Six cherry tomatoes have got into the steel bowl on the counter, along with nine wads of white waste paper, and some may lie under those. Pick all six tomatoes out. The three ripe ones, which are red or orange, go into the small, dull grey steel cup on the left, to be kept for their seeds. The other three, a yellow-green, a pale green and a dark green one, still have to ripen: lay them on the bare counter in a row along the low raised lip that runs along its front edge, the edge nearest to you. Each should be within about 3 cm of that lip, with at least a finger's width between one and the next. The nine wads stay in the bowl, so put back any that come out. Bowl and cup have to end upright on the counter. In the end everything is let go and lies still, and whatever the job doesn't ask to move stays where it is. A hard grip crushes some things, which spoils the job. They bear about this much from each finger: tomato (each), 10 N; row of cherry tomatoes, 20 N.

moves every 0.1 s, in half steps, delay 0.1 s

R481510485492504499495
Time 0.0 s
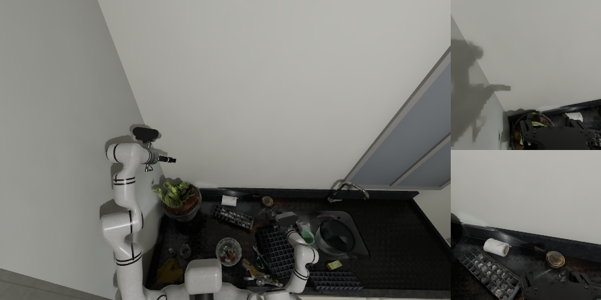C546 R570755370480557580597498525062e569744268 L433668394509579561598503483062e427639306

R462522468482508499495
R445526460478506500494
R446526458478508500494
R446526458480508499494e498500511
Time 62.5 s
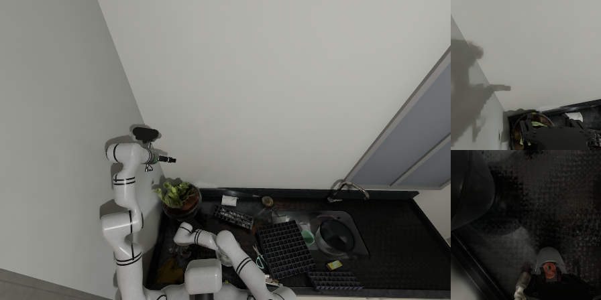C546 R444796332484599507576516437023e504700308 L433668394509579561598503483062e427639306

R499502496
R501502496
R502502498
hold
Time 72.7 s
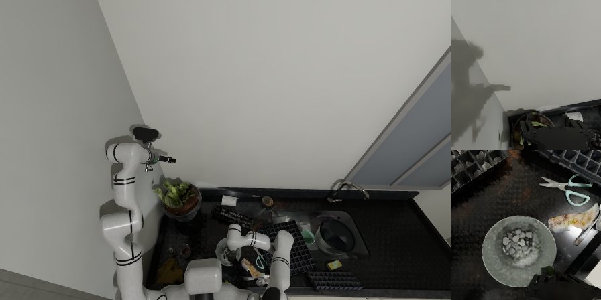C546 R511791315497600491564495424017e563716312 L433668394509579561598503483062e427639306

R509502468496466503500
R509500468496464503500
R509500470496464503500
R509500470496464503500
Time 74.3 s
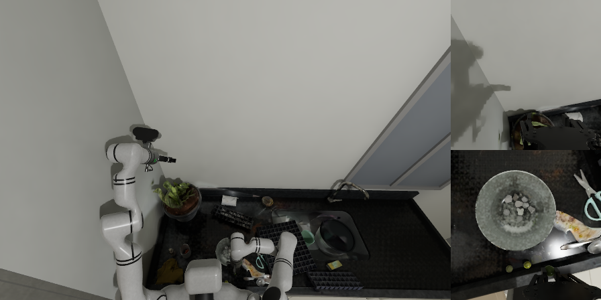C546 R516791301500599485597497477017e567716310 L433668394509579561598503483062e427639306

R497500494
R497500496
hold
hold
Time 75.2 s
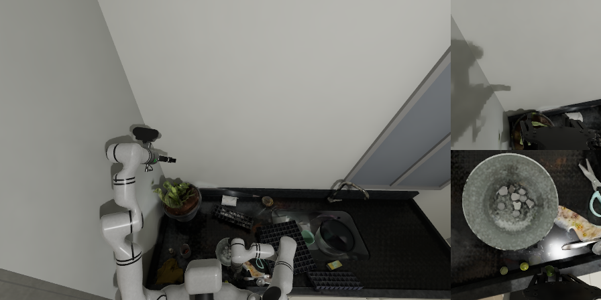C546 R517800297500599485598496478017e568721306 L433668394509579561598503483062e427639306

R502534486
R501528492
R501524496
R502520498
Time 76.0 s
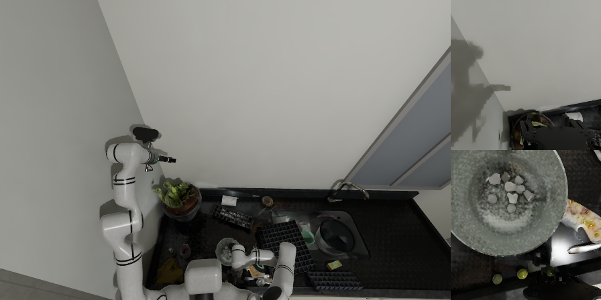C546 R517809294500599484598497478017e569726302 L433668394509579561598503483062e427639306

R500514498e500512488
R502510498e502512488
R502504498500502500505
R500500502500500500505
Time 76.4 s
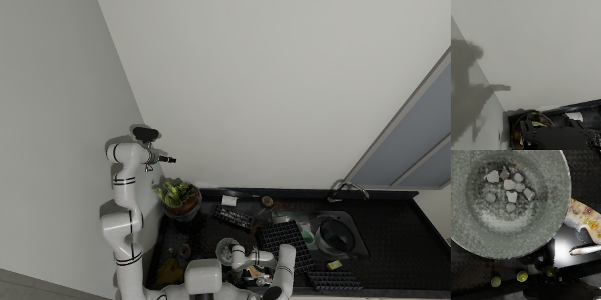C546 R517811294500599484598497478017e569728300 L433668394509579561598503483062e427639306

hold
hold
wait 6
R500484500
R500468500
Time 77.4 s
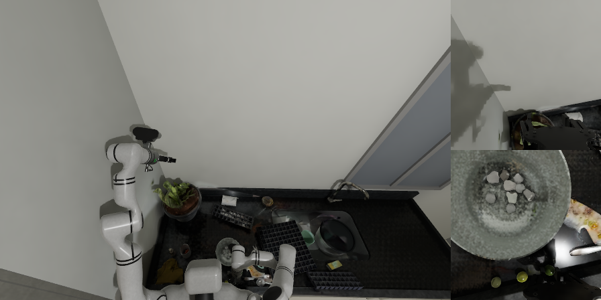C546 R517811294500599484598497478021e569727301 L433668394509579561598503483062e427639306

R490444514
R482428525
R473422533
R471422535
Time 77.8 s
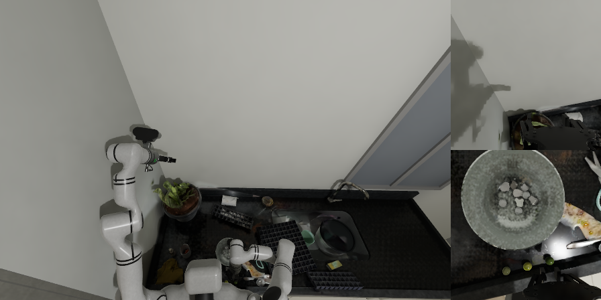C546 R514799297499599484597497478021e566724306 L433668394509579561598503483062e427639306

R484454523
R497486509e490500504
hold
hold
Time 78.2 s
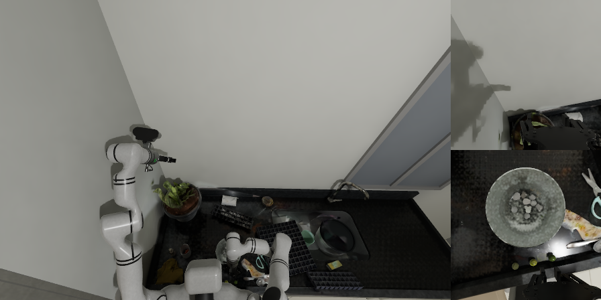C546 R511791301500599484598497479021e562720310 L433668394509579561598503483062e427639306

hold
hold
hold
hold
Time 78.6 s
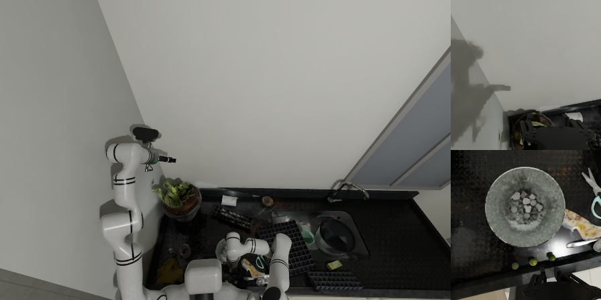C546 R511791301500599484598497478021e561720310 L433668394509579561598503483062e427639306

hold
hold
hold
hold
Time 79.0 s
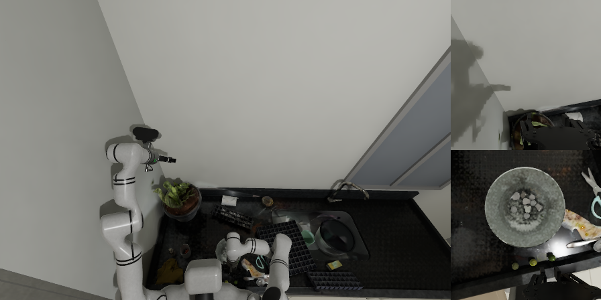C546 R511791301500599484598497478021e562720310 L433668394509579561598503483062e427639306

hold
hold
hold
hold
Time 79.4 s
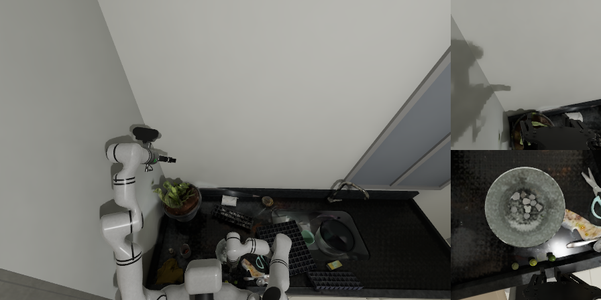C546 R511791301500599484598497478021e562720310 L433668394509579561598503483062e427639306

done
